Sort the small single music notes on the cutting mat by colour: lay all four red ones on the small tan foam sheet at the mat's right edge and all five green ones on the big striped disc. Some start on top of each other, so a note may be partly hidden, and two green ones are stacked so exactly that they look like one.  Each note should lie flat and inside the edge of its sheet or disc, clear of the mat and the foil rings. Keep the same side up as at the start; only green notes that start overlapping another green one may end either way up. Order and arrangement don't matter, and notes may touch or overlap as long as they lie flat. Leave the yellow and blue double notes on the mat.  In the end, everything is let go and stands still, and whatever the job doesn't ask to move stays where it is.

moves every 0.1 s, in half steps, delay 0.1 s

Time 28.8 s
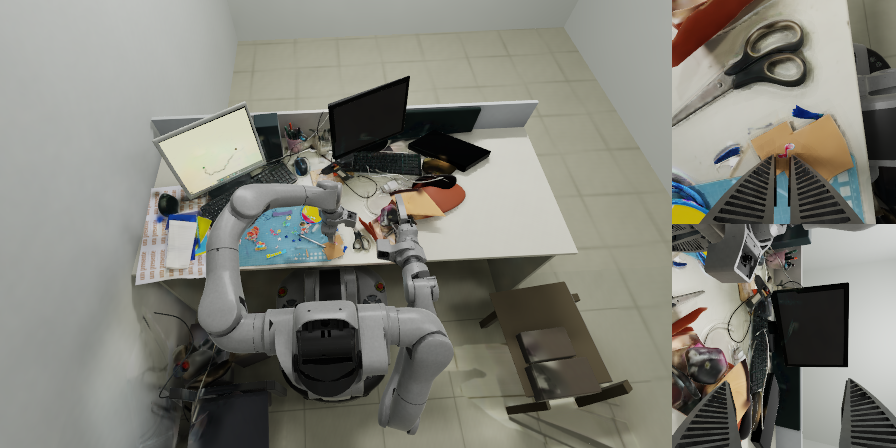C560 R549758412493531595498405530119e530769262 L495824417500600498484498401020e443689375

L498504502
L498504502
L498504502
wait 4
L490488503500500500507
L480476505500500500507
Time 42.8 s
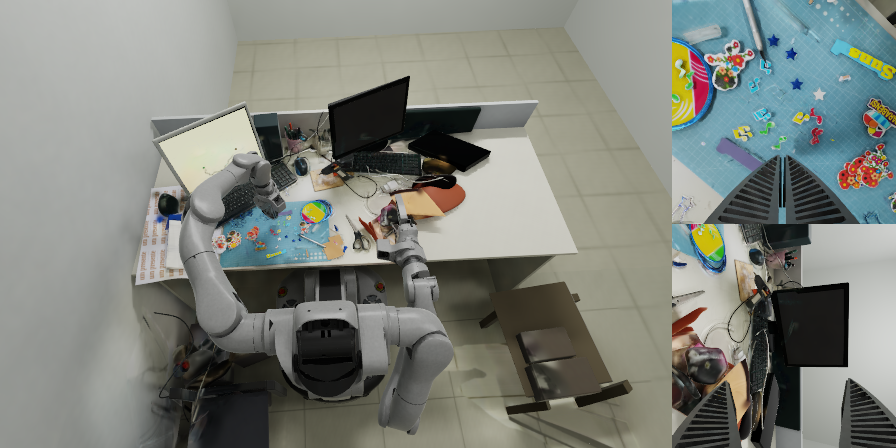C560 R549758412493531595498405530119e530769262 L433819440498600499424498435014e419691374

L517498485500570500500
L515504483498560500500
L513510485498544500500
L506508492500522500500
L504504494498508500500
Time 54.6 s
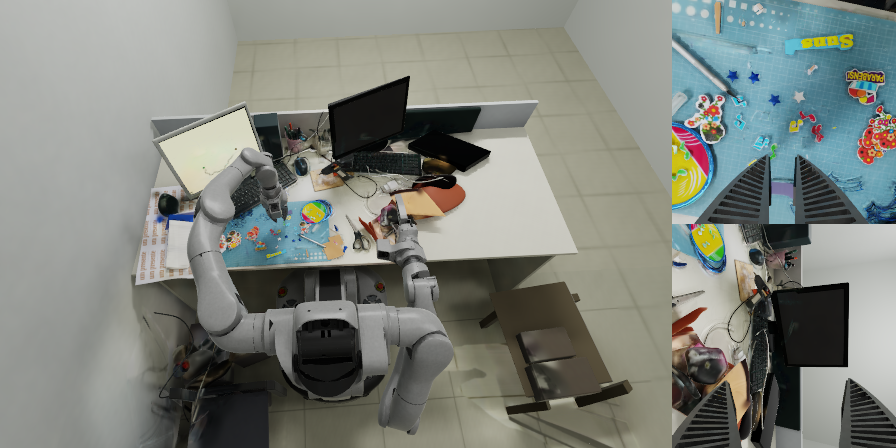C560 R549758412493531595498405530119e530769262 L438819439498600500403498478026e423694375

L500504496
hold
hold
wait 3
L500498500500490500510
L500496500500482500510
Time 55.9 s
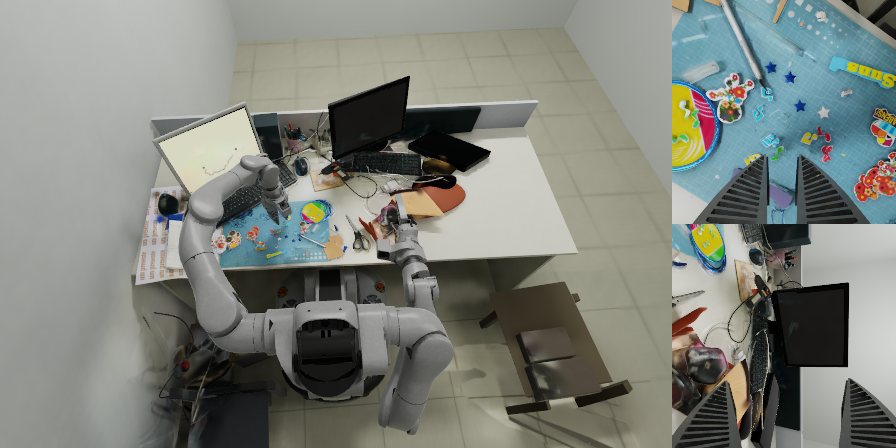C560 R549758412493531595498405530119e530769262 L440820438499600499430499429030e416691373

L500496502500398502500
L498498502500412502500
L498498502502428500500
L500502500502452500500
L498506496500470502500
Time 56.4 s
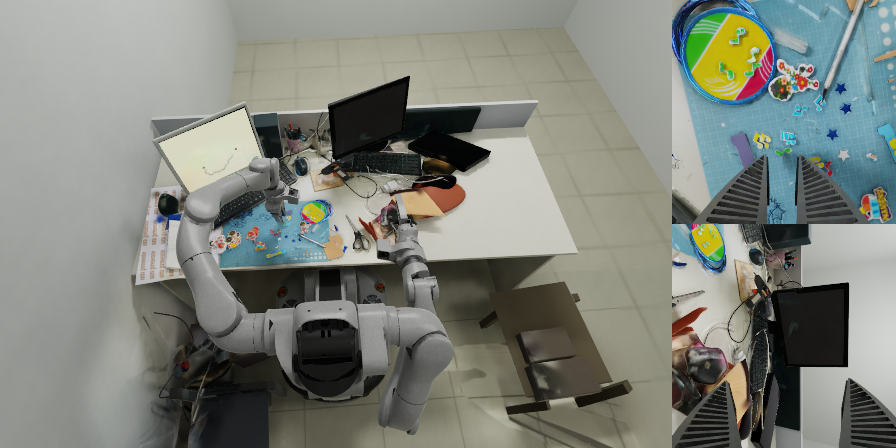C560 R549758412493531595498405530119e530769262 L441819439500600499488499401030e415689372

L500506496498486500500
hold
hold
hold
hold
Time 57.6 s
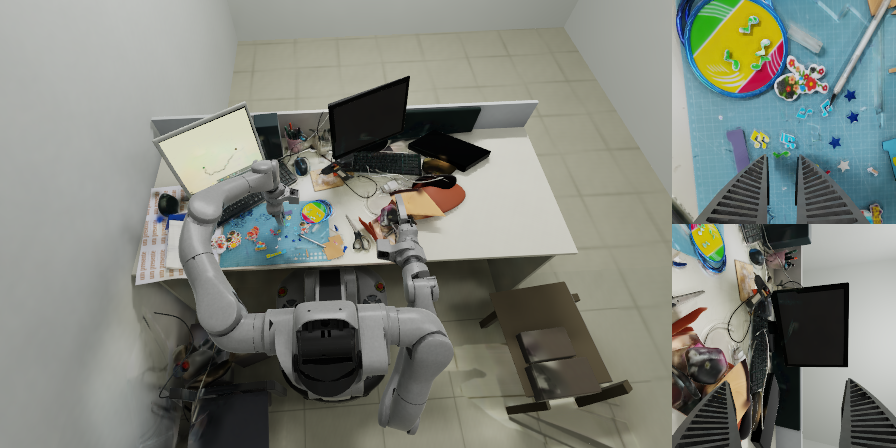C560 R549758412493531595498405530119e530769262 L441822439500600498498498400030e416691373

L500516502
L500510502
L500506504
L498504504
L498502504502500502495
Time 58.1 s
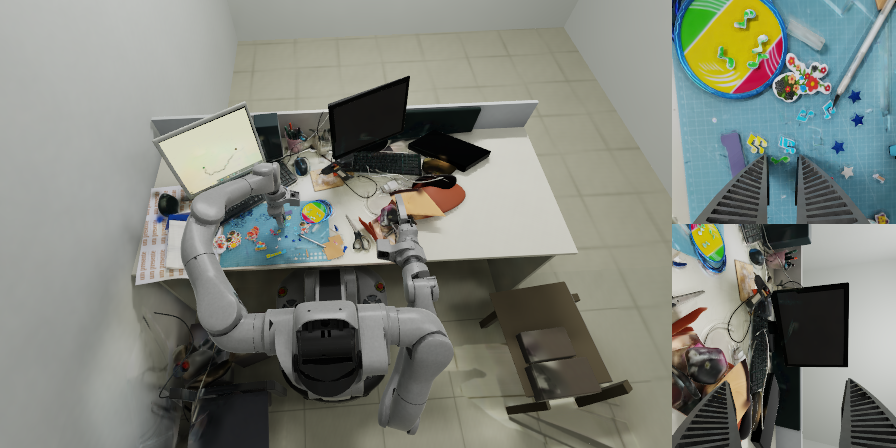C560 R549758412493531595498405530119e530769262 L442825439500600497498498400030e417694373

L498502504502500502495
L498502502502500502495
L498502502502500500495
L498502500500500500495
L498502502500500500495
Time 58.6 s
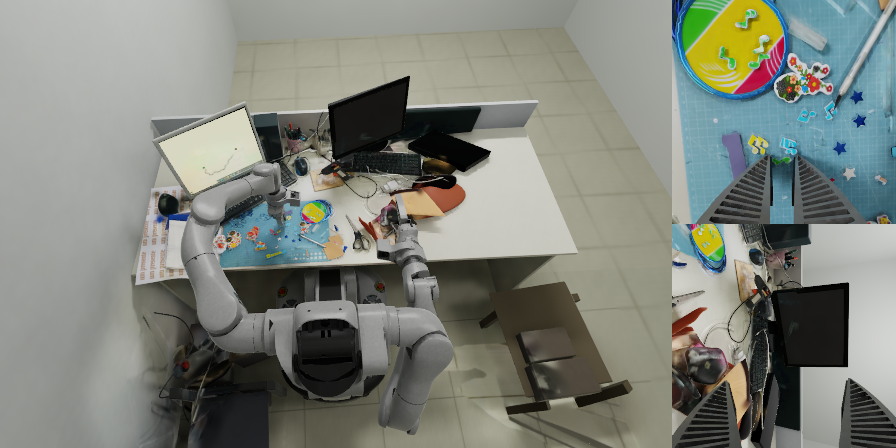C560 R549758412493531595498405530119e530769262 L442826439500600498498498400021e417694373

L498502502500500502495
L498502502500500502495
L496502502502500500495
L496502502502500500509
L496494500e502492500
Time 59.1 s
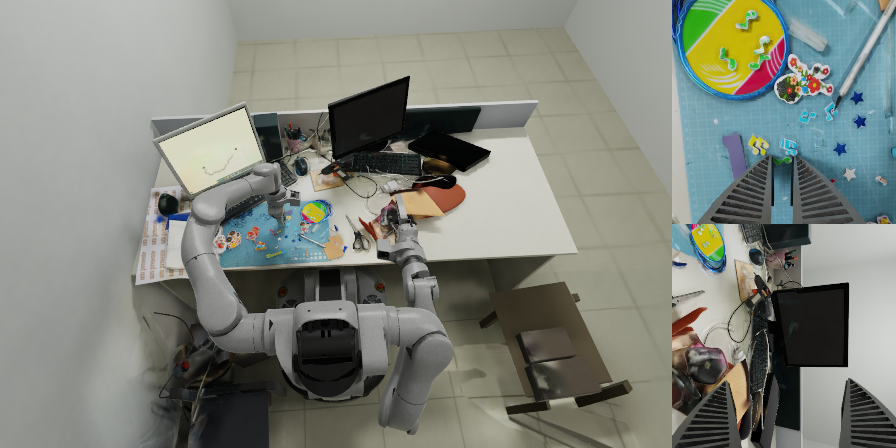C560 R549758412493531595498405530119e530769262 L442826439501600498498498400020e417693373

L496488500
L498478502
L502474504
L504474504
L508474504
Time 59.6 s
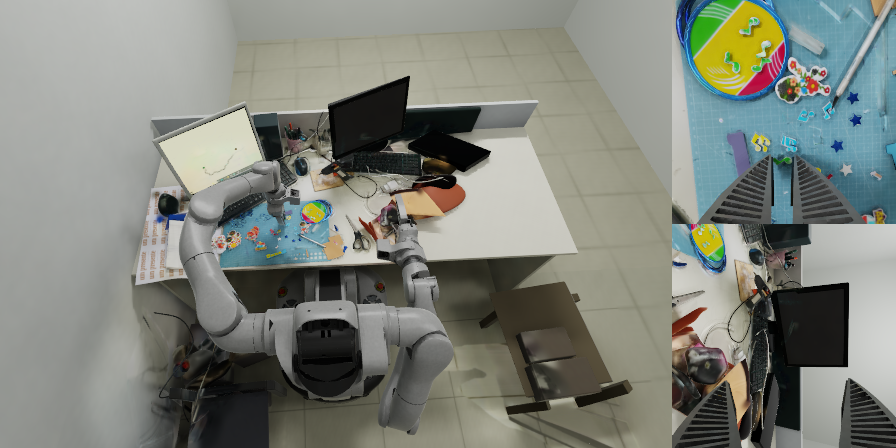C560 R549758412493531595498405530119e530769262 L442822439500600499498499400020e416691373

L508482502
L504492502
hold
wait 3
L516488509500504500500
L533480516502506500500
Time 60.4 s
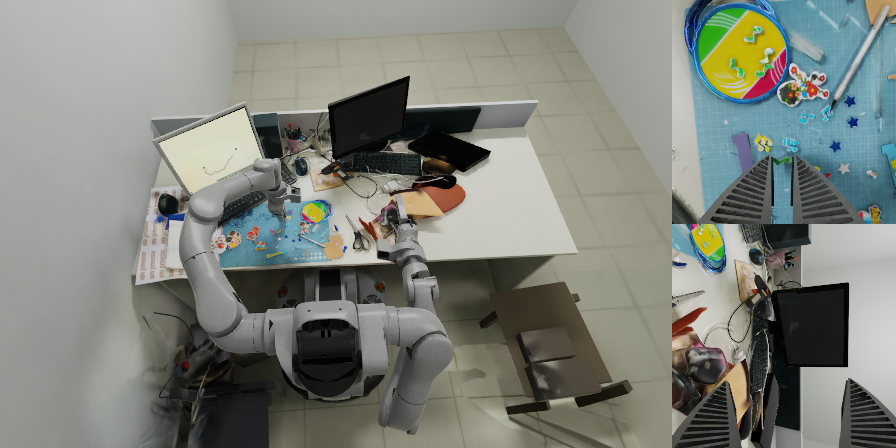C560 R549758412493531595498405530119e530769262 L443820440500600499498499400020e418690373

L572484536508516498500
L602494549512522499500
L617510554514526501500
L618524552514526501500
L590528537508520500500
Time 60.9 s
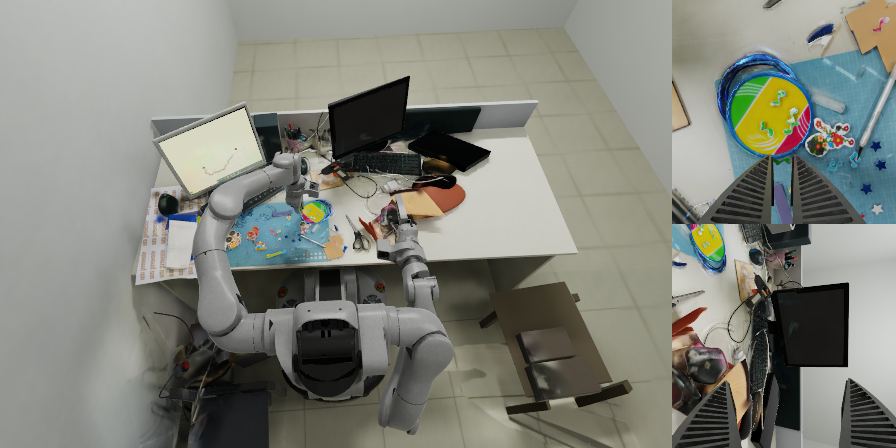C560 R549758412493531595498405530119e530769262 L464818450501600507484507402020e430691376

L561528523506514500500
L530522509502506500500
L512516503
L500510500500502500514
L500504500500502500509
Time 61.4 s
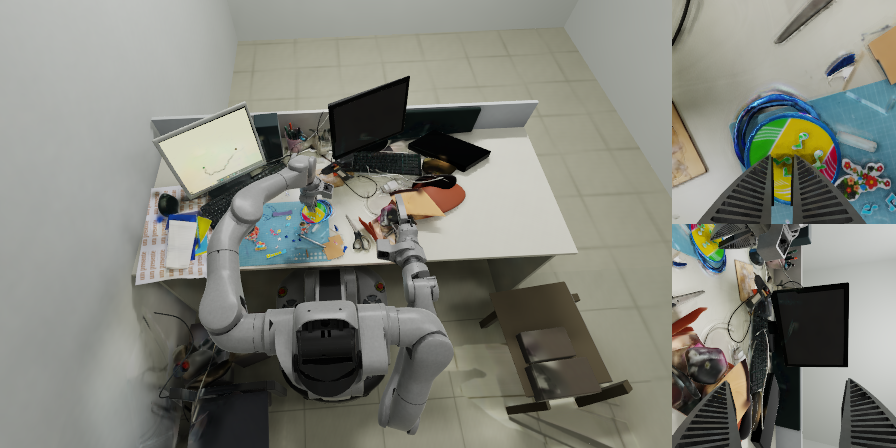C560 R549758412493531595498405530119e530769262 L474822454502600509476510403024e441698376

hold
hold
hold
hold
hold
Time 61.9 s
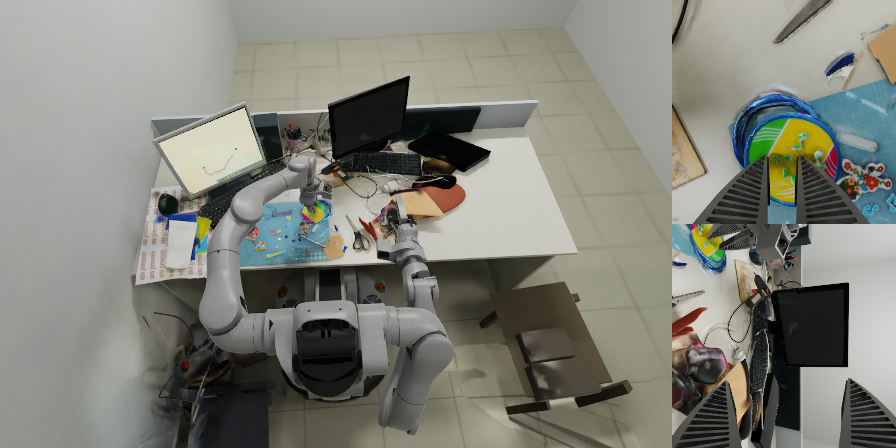C560 R549758412493531595498405530119e530769262 L474822454502600509476510403029e441698376

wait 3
L500492500
L500484500
L502482500502500500470
L504484498502498500470
L506492498500498500490
L508498498
L506506498
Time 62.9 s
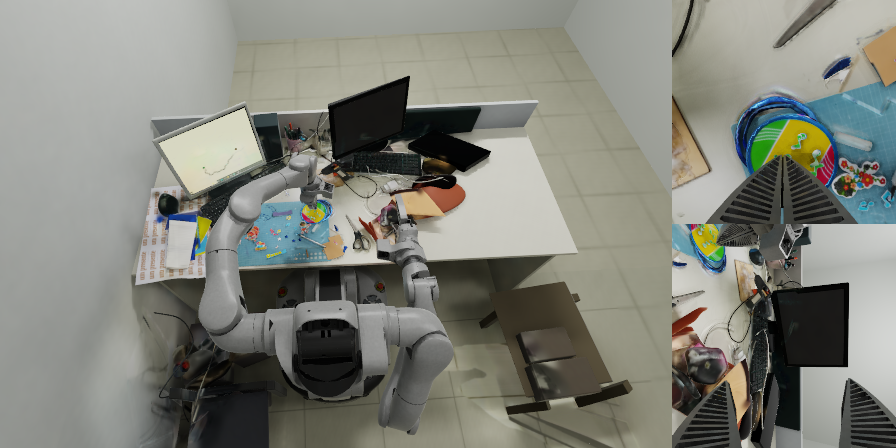C560 R549758412493531595498405530119e530769262 L475820453502599510476510404000e440696376

L502512496
L500512498
L502512500
L502510500
L502508500
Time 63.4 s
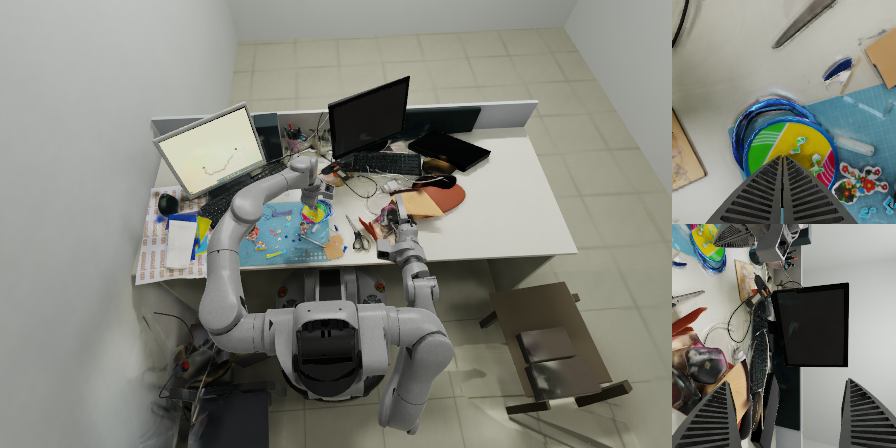C560 R549758412493531595498405530119e530769262 L476822453502600509476510403000e441697376

L500506500
L500506502
L500504502
hold
L498496500
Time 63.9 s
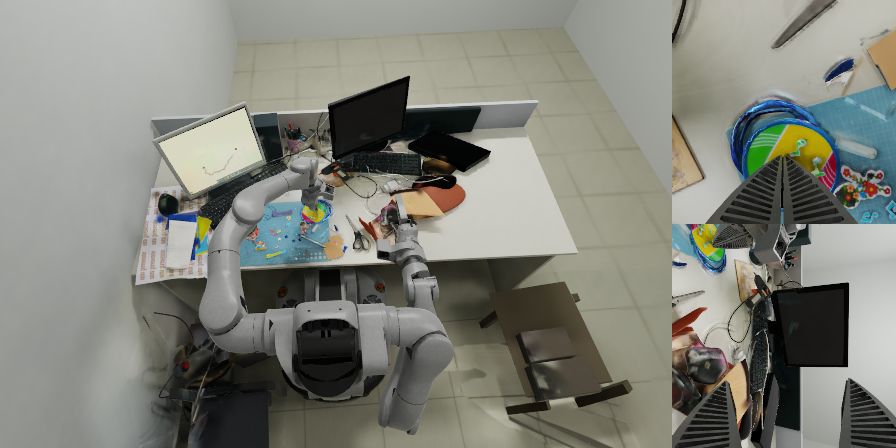C560 R549758412493531595498405530119e530769262 L476823453502600510476510403000e441698376

L498492500
L494484500
L488478497
L480478491
L477478489
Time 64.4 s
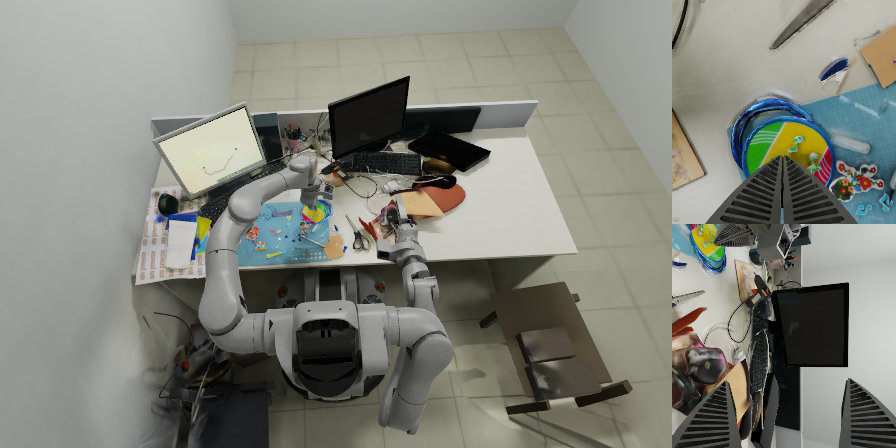C560 R549758412493531595498405530119e530769262 L475820452502600509475510404000e439696376

L482486493
L492492500
hold
hold
hold
hold
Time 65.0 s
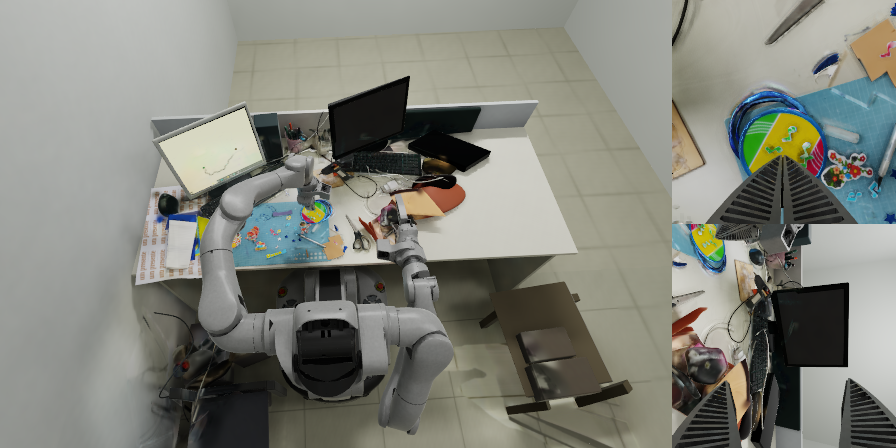C560 R549758412493531595498405530119e530769262 L472818451502600510476510403000e436693376

hold
L506502508
L513504517
L521512521
L525516523
L517520513
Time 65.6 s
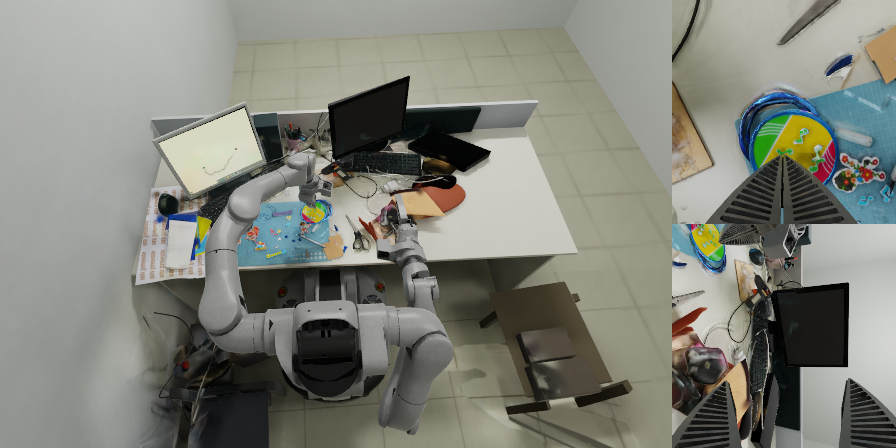C560 R549758412493531595498405530119e530769262 L474819455502599510477510403000e440695376

L512520501
L506516498
L502512498
L502510498
L502508498
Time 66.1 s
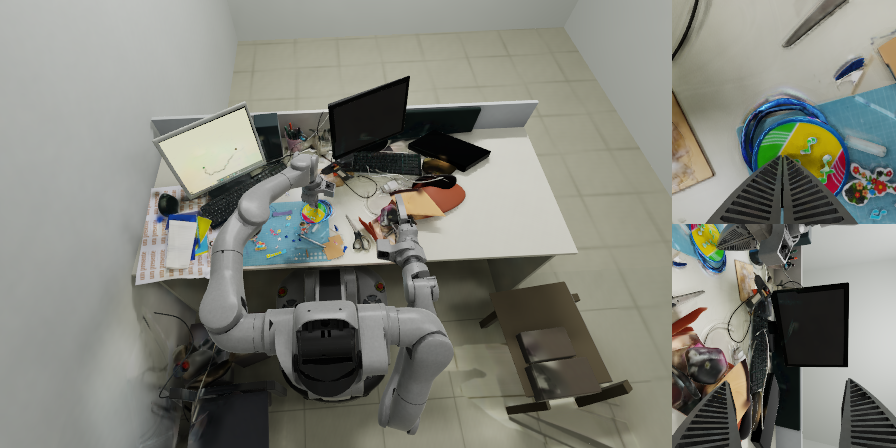C560 R549758412493531595498405530119e530769262 L476822456502600510477510403000e445700376

L502506500
L500506502
L500504502
hold
L502500500
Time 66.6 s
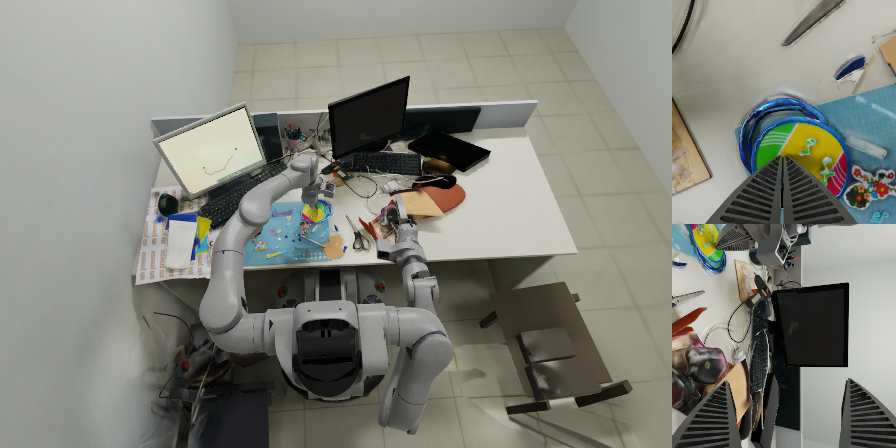C560 R549758412493531595498405530119e530769262 L476823456502600510477510403000e446700376

L502498500
L502494500
L502488500
L492482494
L485478485
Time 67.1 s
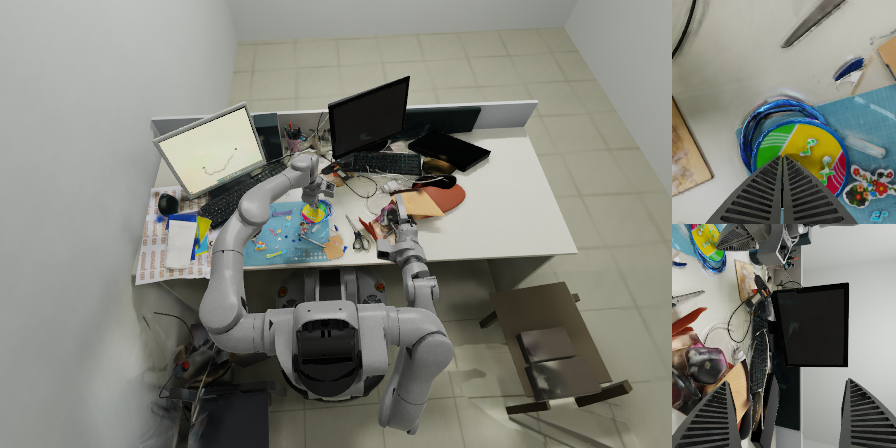C560 R549758412493531595498405530119e530769262 L476822455502600510476510404000e443699376

L477478481
L469480478
L477486487
L488492497e494484498
Le506490498
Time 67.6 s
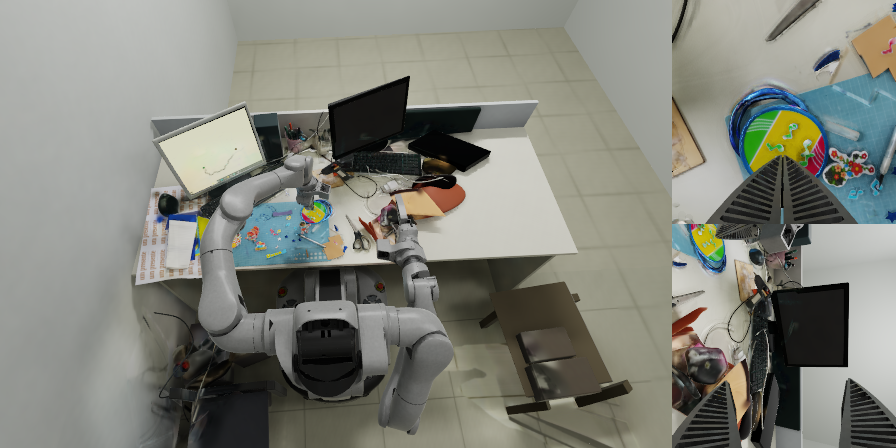C560 R549758412493531595498405530119e530769262 L471819451502600509476510403000e435693376

L506494504
L504496504
hold
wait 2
L492496494500506500500
L481492489500512502500
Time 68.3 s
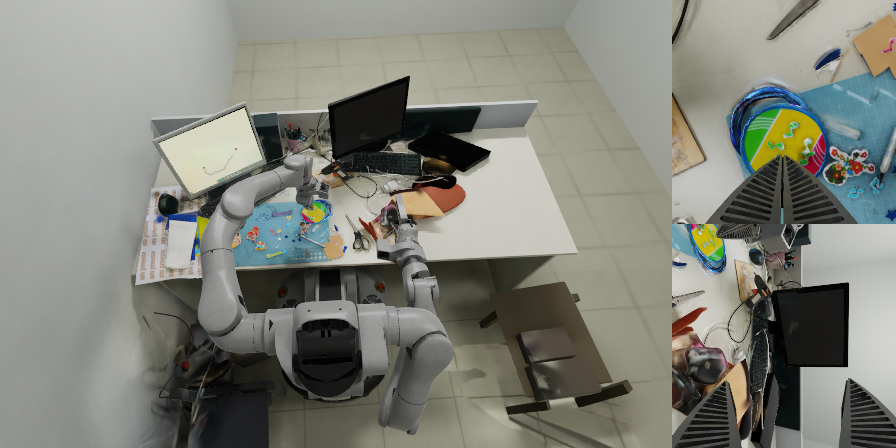C560 R549758412493531595498405530119e530769262 L471818451502600509475510404000e434691376

L453494478498524504500
L433496469496534506500
L408498451494546506500
L397496445494554506500
L391496441492558504500
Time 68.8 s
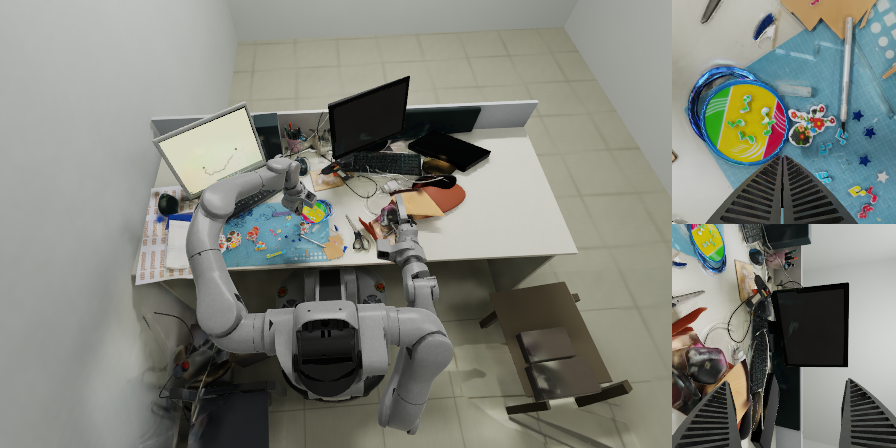C560 R549758412493531595498405530119e530769262 L453818441500600505444504417000e422686373

L393494441492558502500
L405500447492550502500
L422506456494542502500
L445508473496528500500e465510486
L465506482498516500500e472512491
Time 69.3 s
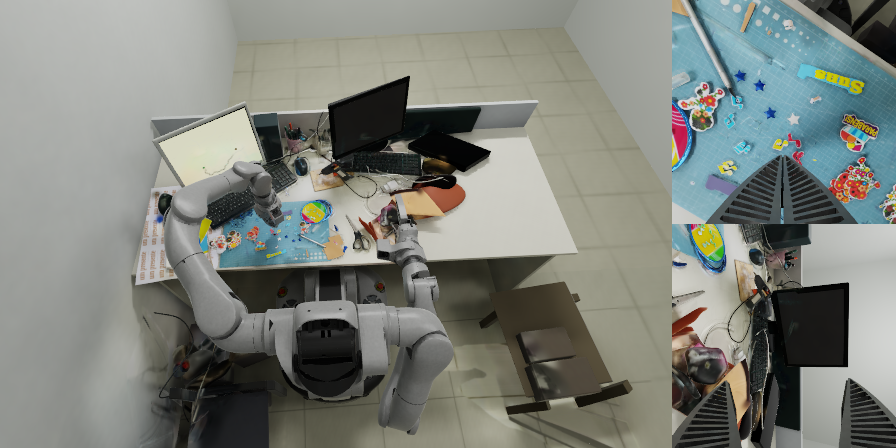C560 R549758412493531595498405530119e530769262 L432818430499600500415499447000e409684369

L481508487498506500500
L492506492
L498504496
L498504500
hold
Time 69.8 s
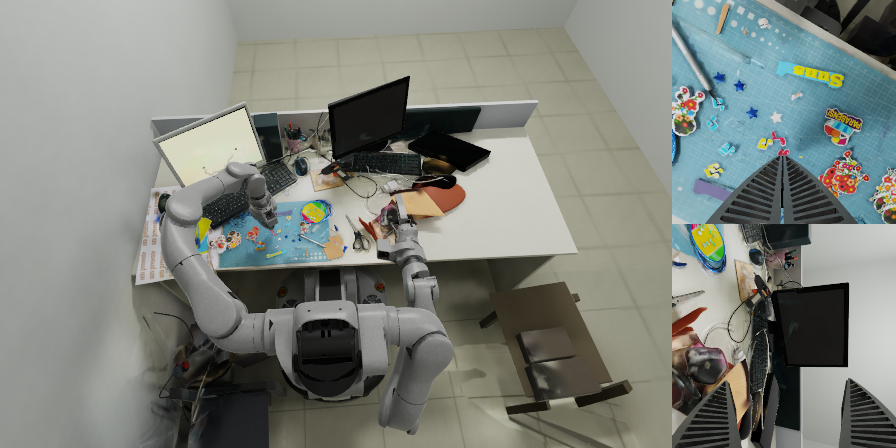C560 R549758412493531595498405530119e530769262 L430819428499600499414499449000e406685368

hold
hold
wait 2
L498514500
L498528500
L498530498
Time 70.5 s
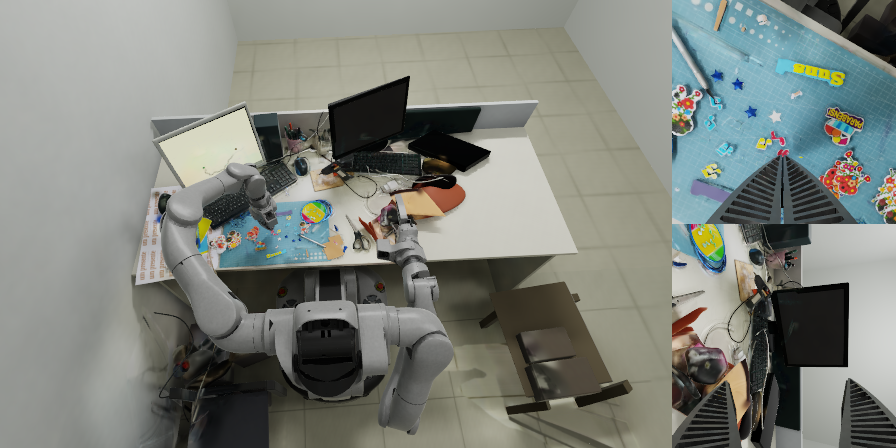C560 R549758412493531595498405530119e530769262 L429822429499600500414499449000e406686368

L498524498
L498516498
L500510498
L500506498
L498506498
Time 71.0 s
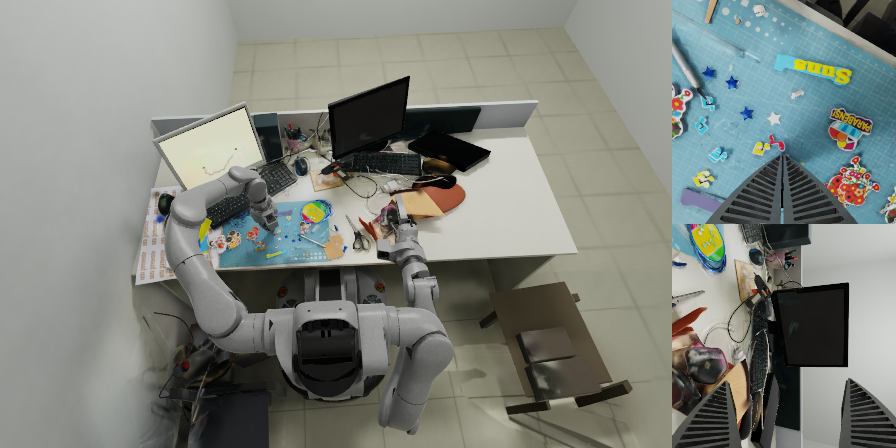C560 R549758412493531595498405530119e530769262 L429825429499600500414499449000e407688369

L496504498
L492504496
L482504493
L475504489
L469504486
L469504484
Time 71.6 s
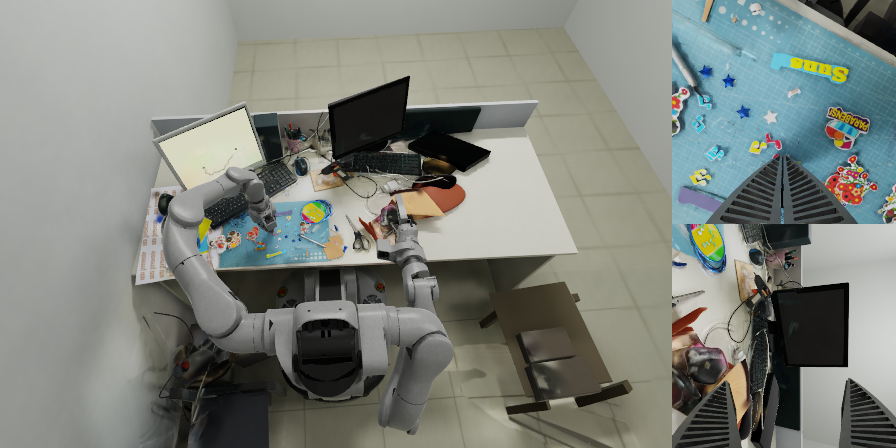C560 R549758412493531595498405530119e530769262 L427825428500600500414500449000e405688368

L475504487
L481504489
L484500491
L488494493
L492484496498510504529
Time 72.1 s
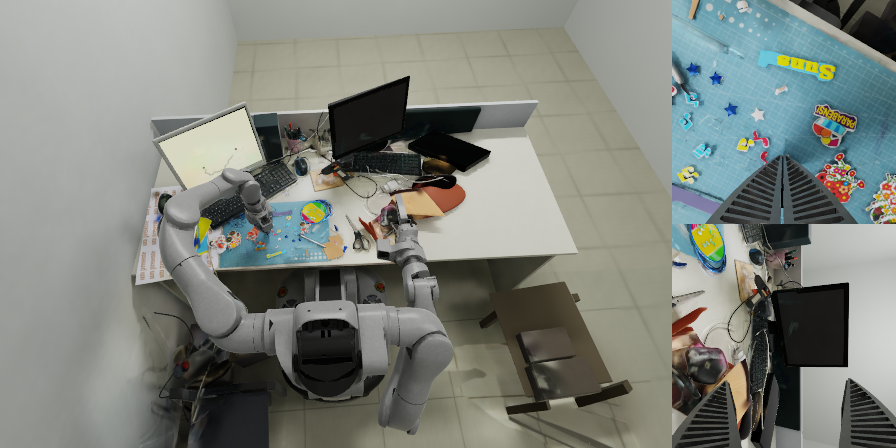C560 R549758412493531595498405530119e530769262 L424825427499600500414499449000e404687367

L500474502498520502529
L502472508500524502521
L505472510502524500500
L506482506500516500500
L502490504
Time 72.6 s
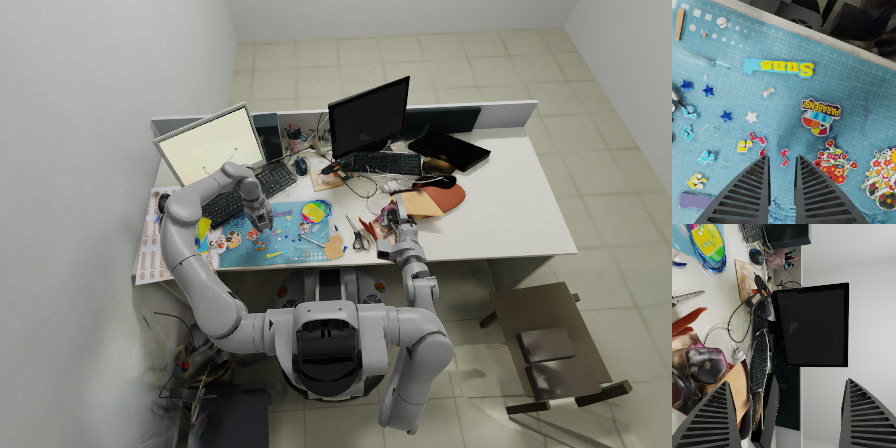C560 R549758412493531595498405530119e530769262 L424820427498600499407498465027e405686368

L500498504e494504498
Le490504496
L494504496
hold
hold
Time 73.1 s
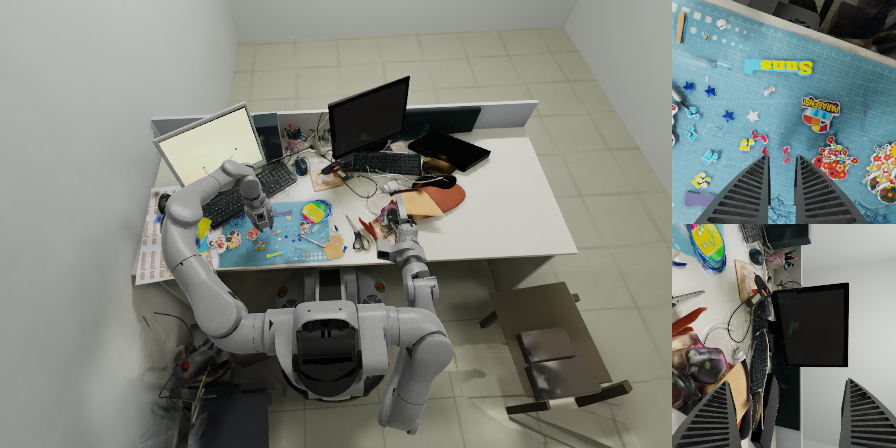C560 R549758412493531595498405530119e530769262 L424820428498600499406498465027e405686368

hold
hold
hold
hold
L498506498502494500495
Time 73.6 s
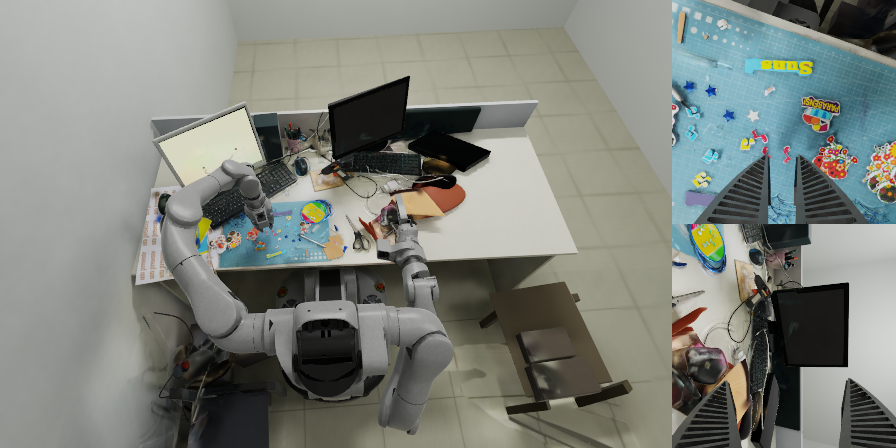C560 R549758412493531595498405530119e530769262 L424819428498600499406498465027e405686368

L498510496502488500495
L498516494500486500495
L498518494500486498495
L498522492500492498495
L502522494
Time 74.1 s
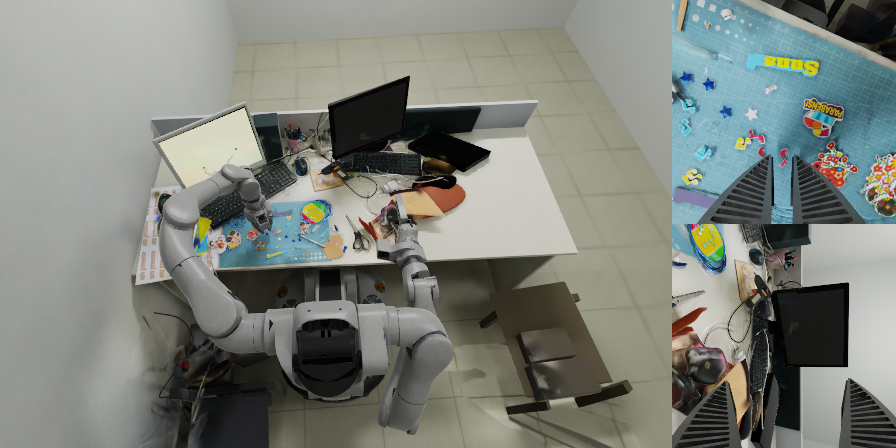C560 R549758412493531595498405530119e530769262 L423822427498600500410498457019e403687367

L504516498
L500512500
L500508502
L500506502
L500504502500500502495
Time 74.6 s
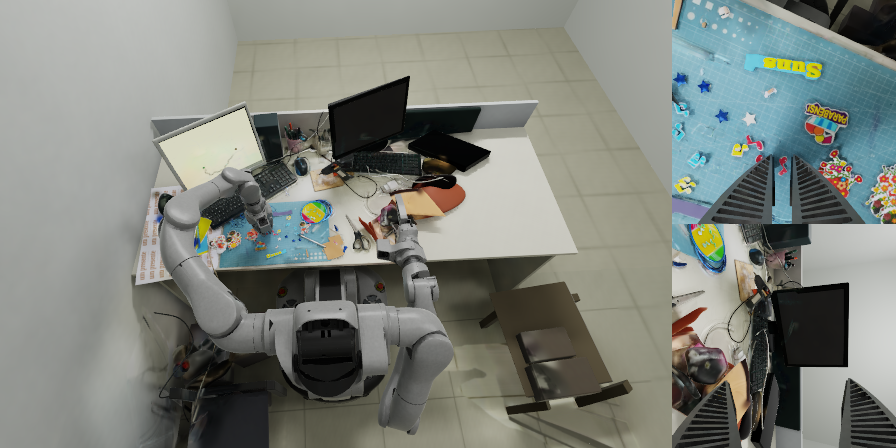C560 R549758412493531595498405530119e530769262 L424825426499600499410499457018e403689367

L500504502500500502495
L500504502500498500495
L498502500500498500495
L500502500500500500495
L502502500500500500495
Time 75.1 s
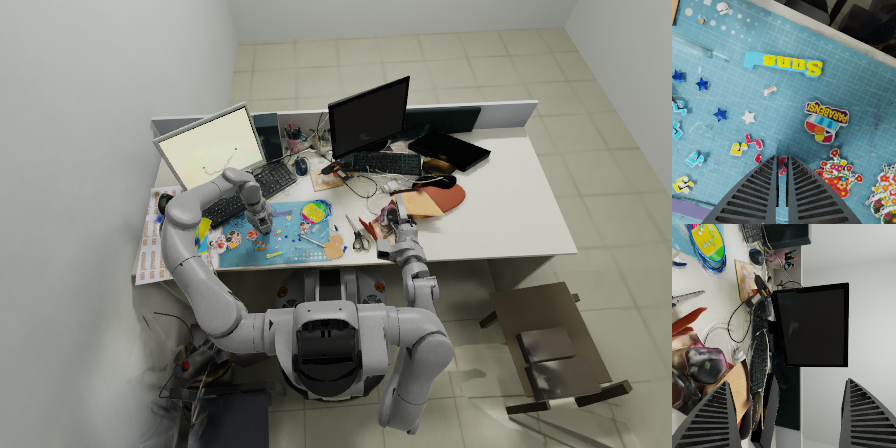C560 R549758412493531595498405530119e530769262 L423826427498600499410498456009e404689368

L502502500500500500495
L502502500500500500495
L502502500500500500509
hold
L502496500
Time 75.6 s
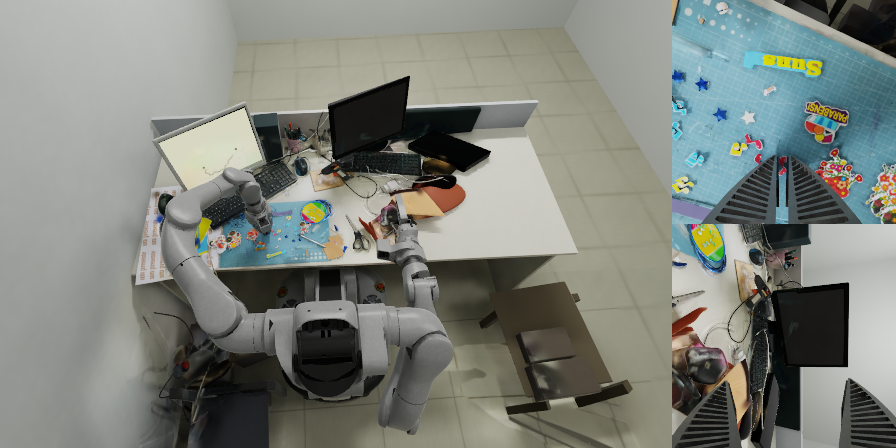C560 R549758412493531595498405530119e530769262 L423826427498600499410498456009e404689368

L502490500
L504480498
L504474498
L508472500
L512472499
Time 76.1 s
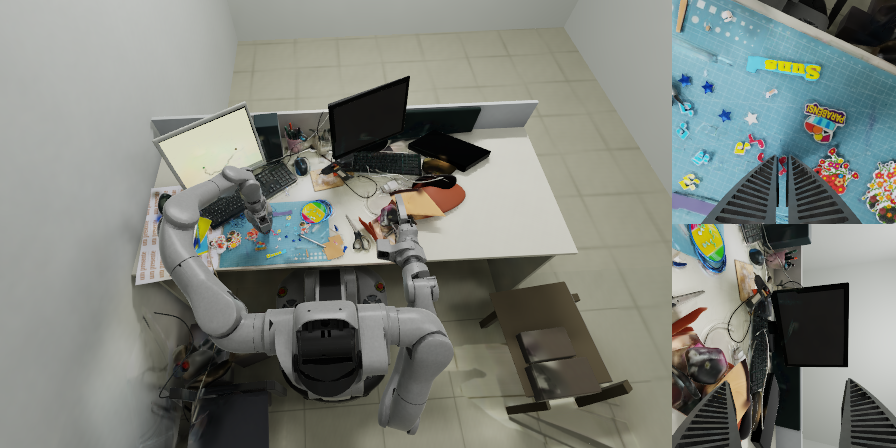C560 R549758412493531595498405530119e530769262 L424822426498600499410498456009e403687367

L510482500
L504492502
L502496500
L502496500
L502496502
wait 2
L508488498
L516478497
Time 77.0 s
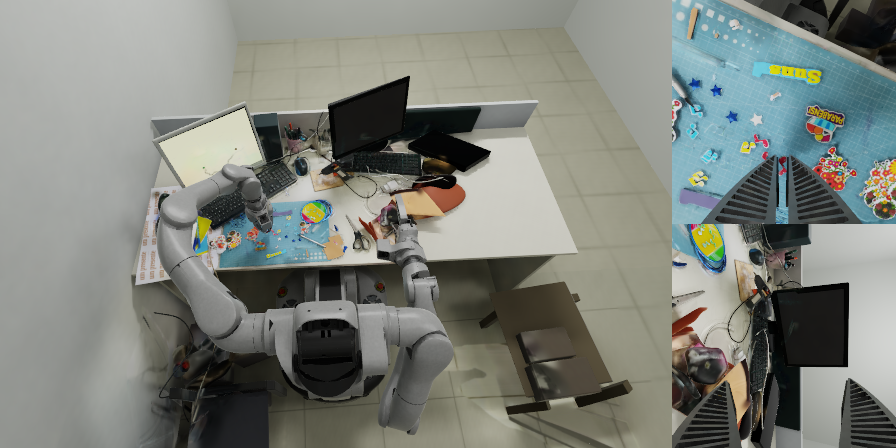C560 R549758412493531595498405530119e530769262 L425820426498600499410498456009e403685366

L535482490
L547492486502498498500
L567498477500496498500
L581498474
L600500467500498500500
